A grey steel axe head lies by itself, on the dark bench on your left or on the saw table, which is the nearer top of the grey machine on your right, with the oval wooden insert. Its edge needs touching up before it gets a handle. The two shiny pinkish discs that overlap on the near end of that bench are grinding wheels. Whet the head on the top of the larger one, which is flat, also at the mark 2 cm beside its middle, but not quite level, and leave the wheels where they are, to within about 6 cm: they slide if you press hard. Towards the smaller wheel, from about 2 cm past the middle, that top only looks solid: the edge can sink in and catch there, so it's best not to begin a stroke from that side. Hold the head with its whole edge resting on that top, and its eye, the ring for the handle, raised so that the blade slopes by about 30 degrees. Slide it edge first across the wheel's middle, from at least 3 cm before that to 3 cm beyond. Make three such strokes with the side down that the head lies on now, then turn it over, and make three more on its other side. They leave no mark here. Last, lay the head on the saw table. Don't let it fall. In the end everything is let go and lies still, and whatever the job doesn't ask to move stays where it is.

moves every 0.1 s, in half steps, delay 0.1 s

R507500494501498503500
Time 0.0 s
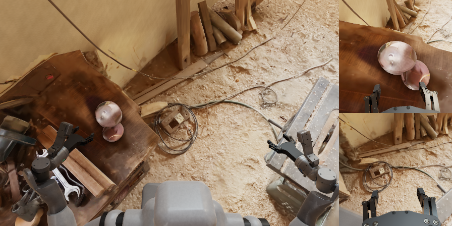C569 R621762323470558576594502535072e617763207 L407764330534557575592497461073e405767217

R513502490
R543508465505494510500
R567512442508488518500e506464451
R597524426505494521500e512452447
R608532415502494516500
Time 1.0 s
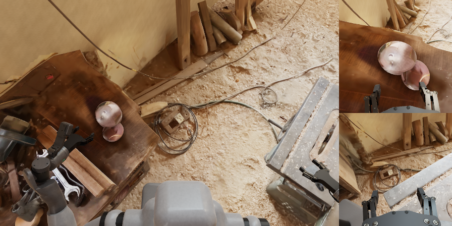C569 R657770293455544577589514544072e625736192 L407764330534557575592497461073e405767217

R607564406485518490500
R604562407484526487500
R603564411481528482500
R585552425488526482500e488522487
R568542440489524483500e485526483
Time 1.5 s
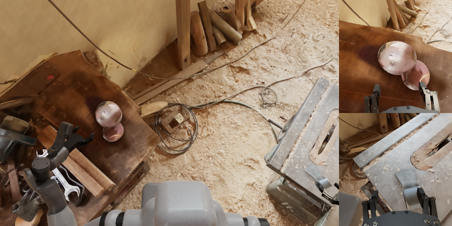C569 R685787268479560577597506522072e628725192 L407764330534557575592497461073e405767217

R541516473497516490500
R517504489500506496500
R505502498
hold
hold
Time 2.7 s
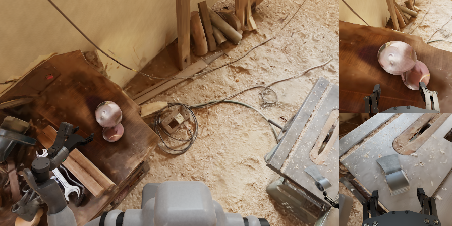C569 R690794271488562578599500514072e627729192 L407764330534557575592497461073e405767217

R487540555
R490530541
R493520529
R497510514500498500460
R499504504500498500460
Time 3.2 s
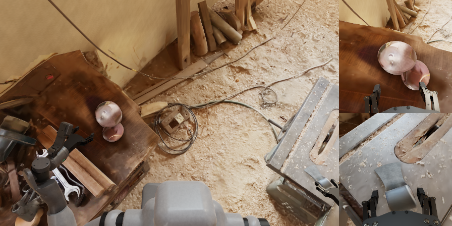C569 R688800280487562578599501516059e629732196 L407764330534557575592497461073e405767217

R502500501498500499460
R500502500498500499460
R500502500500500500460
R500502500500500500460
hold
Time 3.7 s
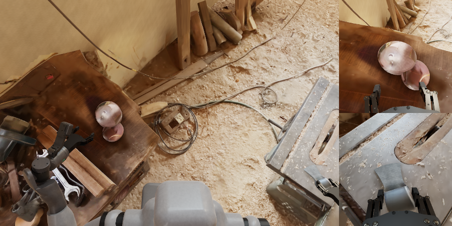C569 R688800280488562578599500516053e629732196 L407764330534557575592497461073e405767217

hold
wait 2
R501502498500500500514
R501502498500500500510
R501500498500500500507
R501496503
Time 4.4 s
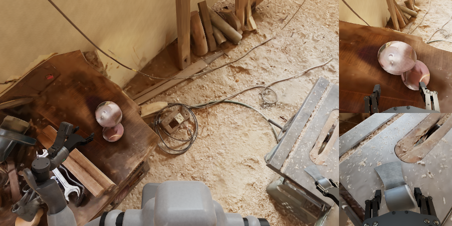C569 R688801280487562577599500516062e629732197 L407764330534557575592497461073e405767217

R499496502
hold
R499498502498494499500
R498500499494488498500
R499500504493480497500
R499502504490474498500
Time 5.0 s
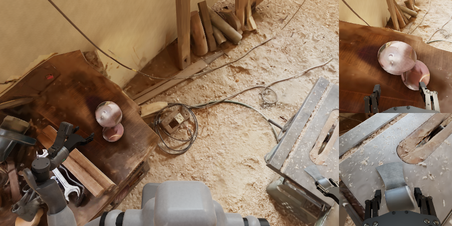C569 R688800280483564575597500522062e631731199 L407764330534557575592497461073e405767217

R500502504491478496500
R503500503493484497500e521480540
R500502500496492499460e512482524
R501506496496498499460
R500504496497500501460
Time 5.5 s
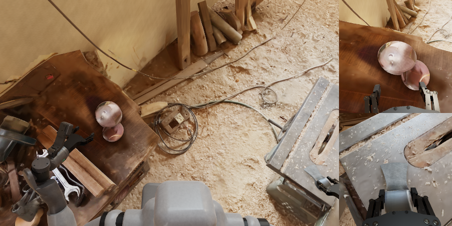C569 R688800281474568569593499536048e635728209 L407764330534557575592497461073e405767217

R500504496497500501460
R500504496498500499460
R500504496500500500460
R500504496
R499504497
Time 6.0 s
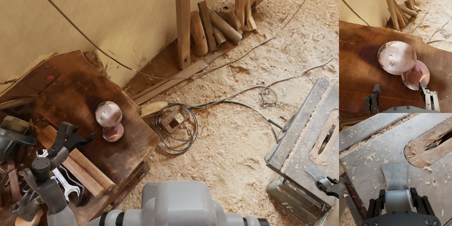C569 R688800281474568569593499536047e636728209 L407764330534557575592497461073e405767217

R499504497
R499504497
R499504497
R499504497
R499504497
R499504497
R499492497
R499480497
R498460499
R496446505
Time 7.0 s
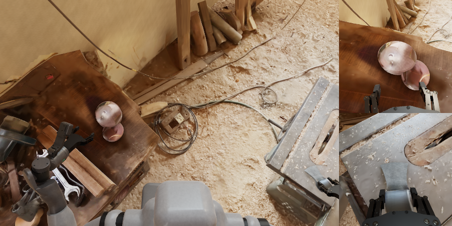C569 R687797280474569568593500536047e635726206 L407764330534557575592497461073e405767217

R483452511504498501490
R471460514505498504490
R448476523506496507490
R430486531508496507490
R404490538510494513490
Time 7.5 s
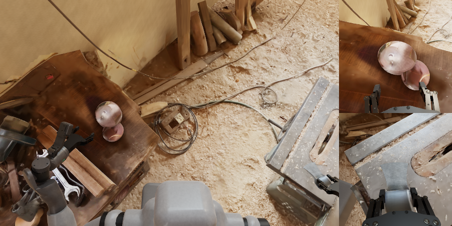C569 R679790283471566569593503537047e632725200 L407764330534557575592497461073e405767217

R387488544513494516490e467532453
R371488551515494517490e464540454
R362484558519494518490
R354484557516492519490
R354486555514492518490
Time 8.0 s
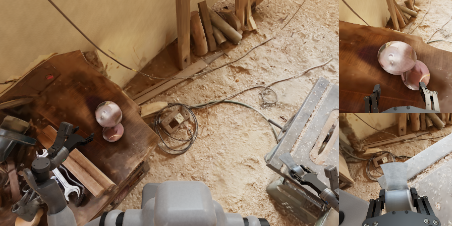C569 R645789296458552574590513542047e624732189 L407764330534557575592497461073e405767217

R354486557516490519490
R354486555516492519490e478544491
R355486553516492519490e478550496
R354482555516492519490
R360482551514490518490
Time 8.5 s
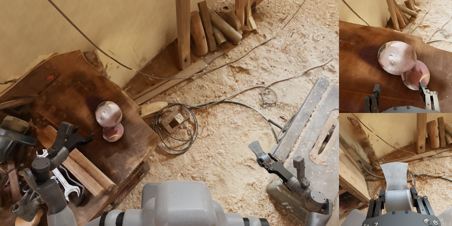C569 R609788309447536577584522549047e619740187 L407764330534557575592497461073e405767217

R363482544513488516490
R368484537513486509490
R371482529513482505490e502536529
R374482520509476499490e509530533
R376478514508474495490
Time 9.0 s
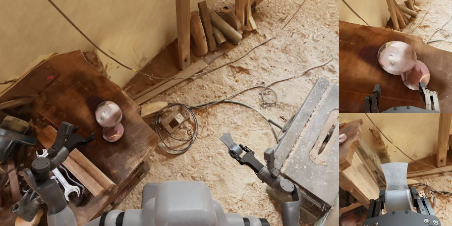C569 R579787317436527572577524560047e620747192 L407764330534557575592497461073e405767217

R373478507508470490490
R367480500507464488490
R360478497508460484490
R353478497509460482490
R347476497509458482490
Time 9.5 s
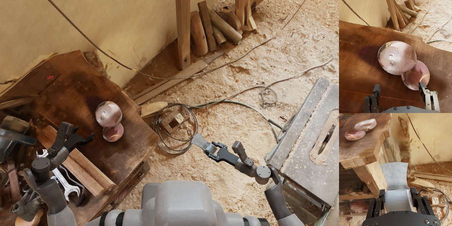C569 R542786317420535549555512582047e625753213 L407764330534557575592497461073e405767217

R346472499510456480490
R345468500512456481490
R343464502512458485490e431576651
R343466502510458485490
R344468500508458484490
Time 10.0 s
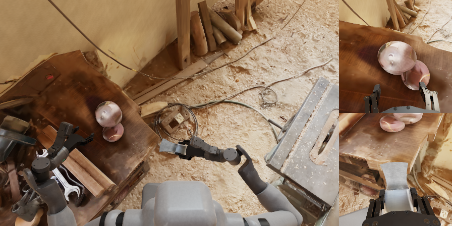C569 R507784315415548522525501597047e618765244 L407764330534557575592497461073e405767217

R348470499508458484490
R350476500508458484490
R363478501508462484490
R371480500508466484490
R392482501505470487490
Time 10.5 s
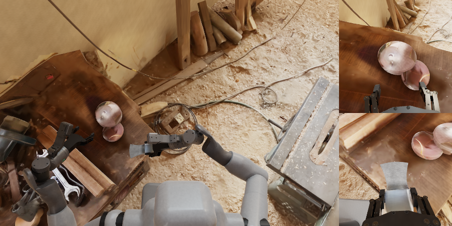C569 R467781314423563493486495599047e589762283 L407764330534557575592497461073e405767217

R408484501504474489490
R429494505505482491490
R444498500504486495490
R468514500501492496490
R478524500501494498490
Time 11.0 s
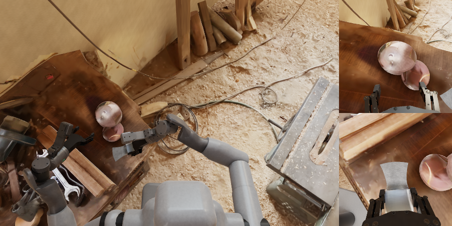C569 R451782313430569482470494595047e570753294 L407764330534557575592497461073e405767217

R489532500
R494534500
R496528499
R496520499
R496506499
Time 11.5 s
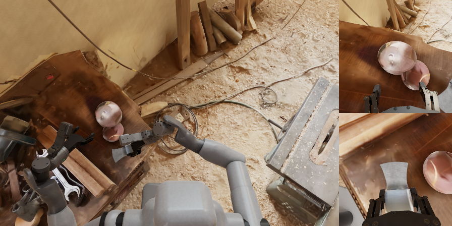C569 R450790314430569481469494595047e568754294 L407764330534557575592497461073e405767217

Re503494503
R496494499e502492505
R500494504
R499494502
R499492502
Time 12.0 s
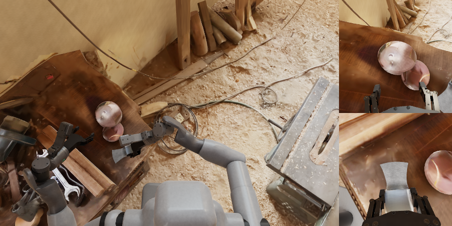C569 R449791313430569481469495595047e568754294 L407764330534557575592497461073e405767217

R499494502
R499494502
R500496500
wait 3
R498504499501500498490
R498508499502500494490
R498512499504500495490
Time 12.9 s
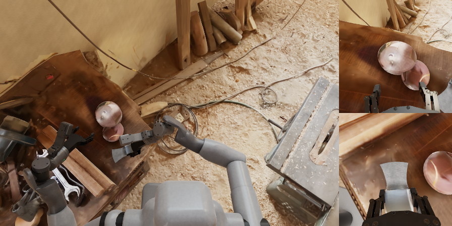C569 R449790314431570482469494595047e568754294 L407764330534557575592497461073e405767217

R498508499
R499508497501500498490
R499510497
R499512497501500496490
R499510497e500490506
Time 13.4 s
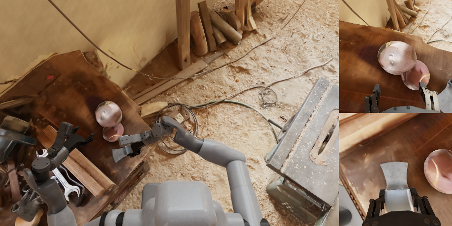C569 R449792314432572483469493595047e568753294 L407764330534557575592497461073e405767217

R499510497e502490505
R501512503
R501514503
R502510501
R501512498
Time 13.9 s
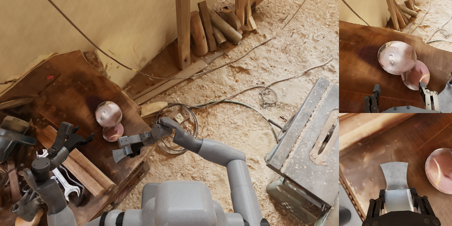C569 R449794314433572483469493595047e568752295 L407764330534557575592497461073e405767217

R500514500
R502514501
R502514501
R502516501
R502520501e503494503
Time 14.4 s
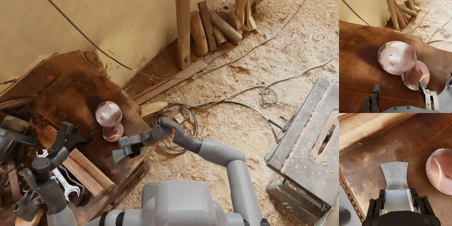C569 R449794313432571483469493595047e568752295 L407764330534557575592497461073e405767217

R502522501e505492504
R507520503
R509522504
R500500500500500500490
hold
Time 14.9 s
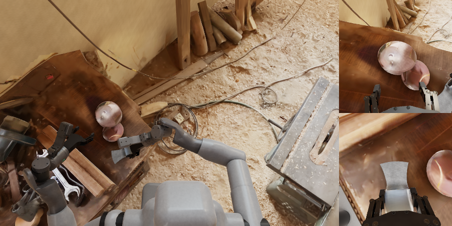C569 R448795313431571482468493595047e568752295 L407764330534557575592497461073e405767217

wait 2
R502502501500500500526 L503498499
R502500501500500500526 L503498499
R502500501500500500521 L513492494494498498500
R504502501501500498505 L521488491491498495500e480474490
R512490502 L535480488491500495500e474466490
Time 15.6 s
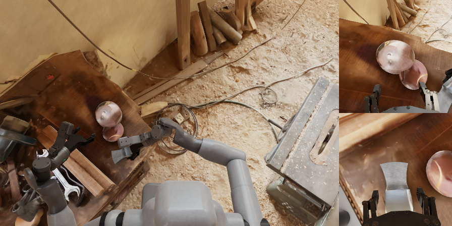C569 R448794313431571483468492595071e569751295 L410762329535558573592493461073e403764216

R520478503 L538486480484500496500
R533462521505506504500 L545486477486506497500
R545452534508512507500 L543498472485508501500
R556456577522534521500 L543504472487514499500
R563464610535552533500 L541508473491518501500
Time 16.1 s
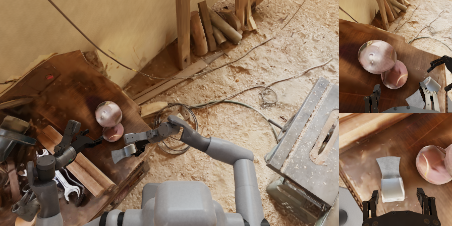C569 R456785320427568493477485596071e577752294 L421760324541564565590485458073e395751211

R563488610536558535500 L540512475494524504500e484446481
R551498606536556535500 L540516475498530506500e482438480
R533508564521538523500 L535530471498534510500
R519510533510522513500 L530536471500538511500
R506502513506508507500 L530542471501544513500
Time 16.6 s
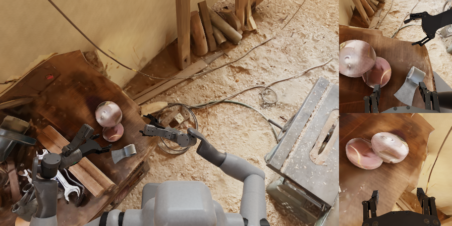C569 R468781347421540547528456585071e591766279 L432764316555568549573490433073e391738208

R502504501 L528548472502546516500
L528554472504548519500
L523554474505550519500
L517546479505540515500e486466520
L510536485504530512500e489472517
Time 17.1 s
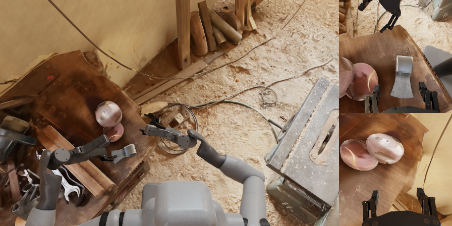C569 R468782347421539547529456585071e591768278 L438776310560575529540504408073e388731212

L504522491501518509500
L504510495499508504500
L501506498
L501504498
hold
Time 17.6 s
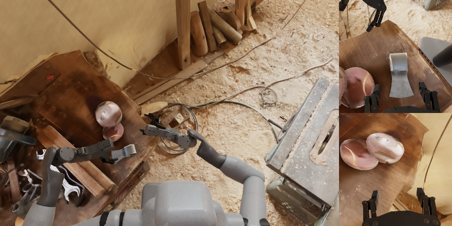C569 R468782347421539547529456585071e591768278 L439779309559577525532506405073e387728214

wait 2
L504508500
L510516502
L524530505498502499500
L536542507
L539548509
L539550509
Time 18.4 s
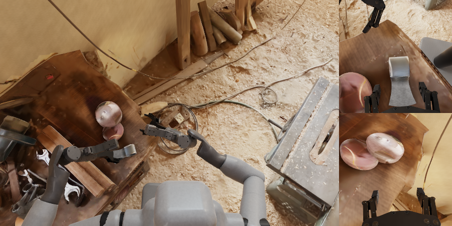C569 R468782347421539547529456585071e591768278 L444787312559577524532506405073e386727218

L536544507
L533540504
L519524501e497504518
L507510498e500510506
L501500503501500498460
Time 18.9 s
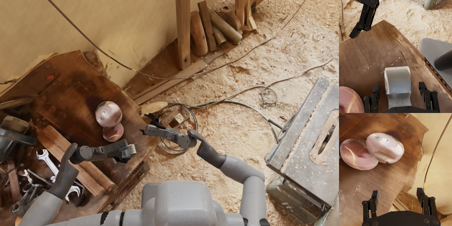C569 R468782347421539547529456585071e591768278 L451795313559577523531505405073e384725224

L499500502501500498460
L499500502500500500460
L499500502500500500460
L499500502500500500460
L500500500500500500460
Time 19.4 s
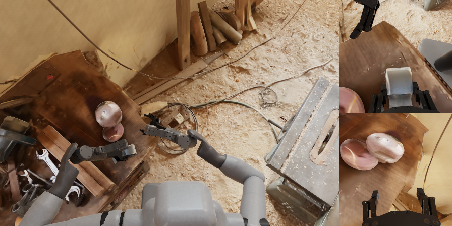C569 R468782347421539547529456585071e591768278 L451795313560577523531505405047e384726224

L500488500
L500476500
L500454504
L502440507
L485428527517484494490
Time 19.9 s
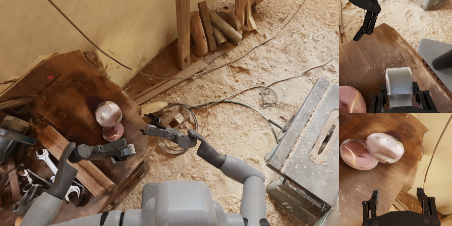C569 R468782347421539547529456585071e591768278 L450788313559577522531504405047e386729220

L470422544528470489490
L438428577545446479490
L415432609561428470490
L403444619558420460490
L409448624556422455490e553606486
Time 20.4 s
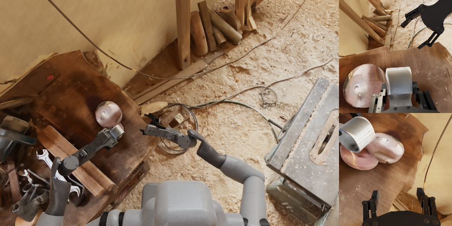C569 R468782347421539547529456585071e591768278 L435772332548550572571525435047e393740207

L416458622543428455490e537608531
L434458620533438453490
L446464618518450458490
L455472616505458459490
L466476609491462469490
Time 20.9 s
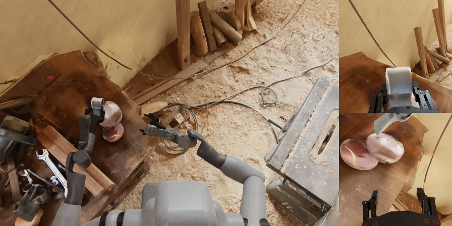C569 R468782347421539547529456585071e591768278 L412765366501516599600497499047e401762223

L479478605478468472490e529546653
L492482600467474481490e539528671
L500484594458478488490
L508492574463486496490
L512502558470492499490
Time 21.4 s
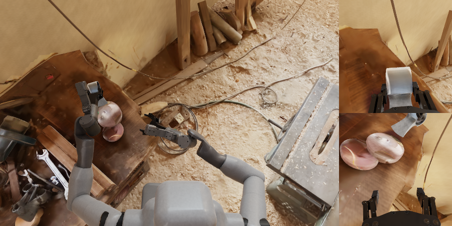C569 R468782347421539547529456585071e591768278 L408768386483548586596488526047e408769257

L509518533481496499490
L506516517494500500490e493480519
L500518504e478484496
L495514502
L499506502
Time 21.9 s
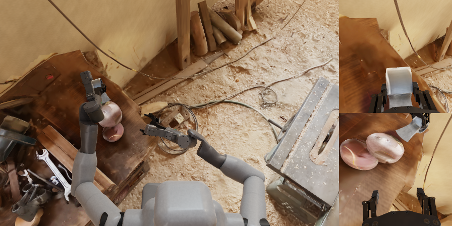C569 R468782347421539547529456585071e591768278 L410774392481558579595492529047e411765269

L498500499
L497494501
L497494501
L499494502
L499494502
L497494501
L499496502
L500496500
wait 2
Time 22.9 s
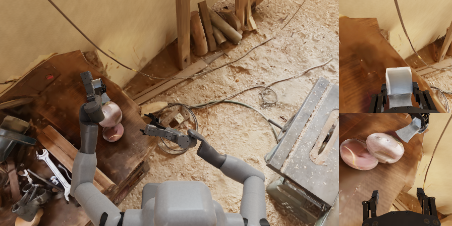C569 R468782347421539547529456585071e591768278 L410774392481558579595492529047e410764268

hold
hold
Le480482497
Le458460492
L494500500e452448492
Le452442492
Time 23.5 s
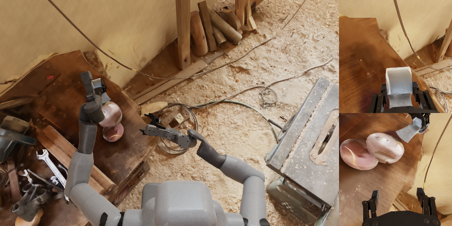C569 R468782347421539547529456585071e591768278 L410774392481558579595492529047e406760268

L496504499e451434494
L493504497
L488508493
L491510495
L495508496
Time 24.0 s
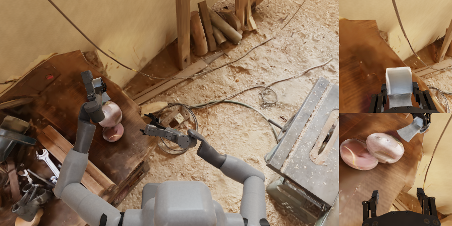C569 R468782347421539547529456585071e591768278 L410773393481558579596492529047e400753267

hold
L496500499
hold
hold
hold
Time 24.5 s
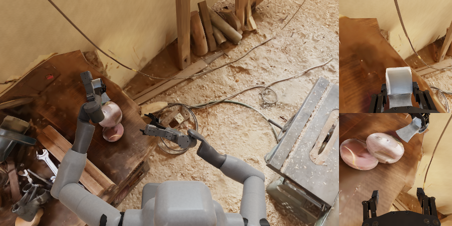C569 R468782347421539547529456585071e591768278 L410774392481558579595492529047e399751267

hold
L500502500
L500504500
L500510500502498501490
L499516502504498501490
L505522498506500502490
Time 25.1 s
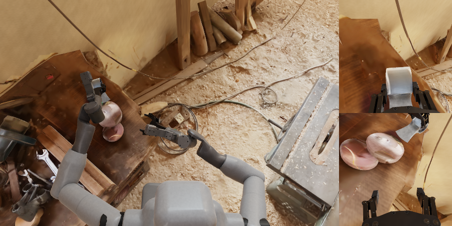C569 R468782347421539547529456585071e591768278 L409775393479556580595492530047e399752266

L507524494
L509522482502500501490
L509514476504498501490
L512508470
L508504469504500501490
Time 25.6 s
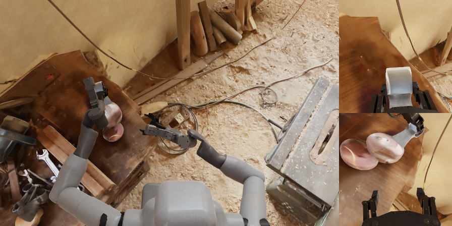C569 R468782347421539547529456585071e591768278 L411779388478553582595492531047e397753261

L508504469
L509504467502500501490
L511504466502500501490
L512504468502502501490
L512506468502502501490
